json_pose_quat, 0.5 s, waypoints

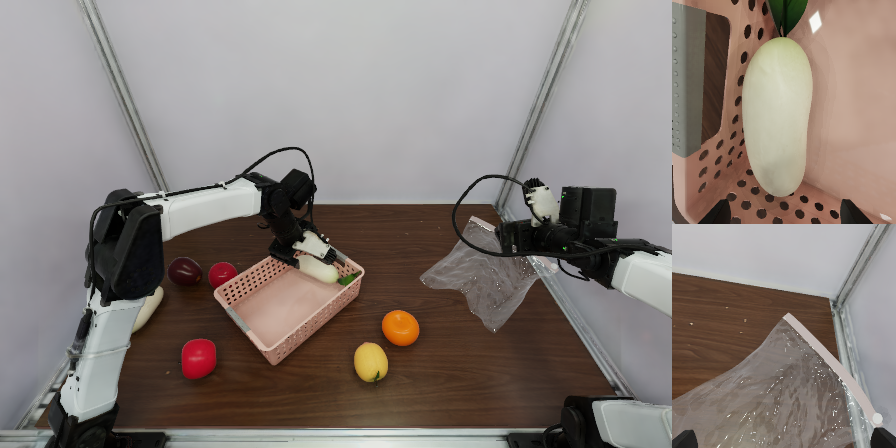R 362 -401 207, 87 -2 -49, 6 -99 15, 95. L 399 86 91, 26 -21 -94, -82 46 -33, 63. Camera -173 1 651, 78 0 -63, 0 -100 0
{"right": {"position": [0.362, -0.401, 0.207], "rotation": [0.050, 0.861, 0.065, 0.501], "gripper": 0.095}, "left": {"position": [0.399, 0.086, 0.091], "rotation": [0.058, -0.492, 0.854, -0.159], "gripper": 0.063}}

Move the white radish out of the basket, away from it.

{"right": {"rotation": [0.050, 0.861, 0.065, 0.502]}, "left": {"position": [0.419, 0.070, 0.033], "rotation": [0.063, -0.491, 0.852, -0.171], "gripper": 0.062}}
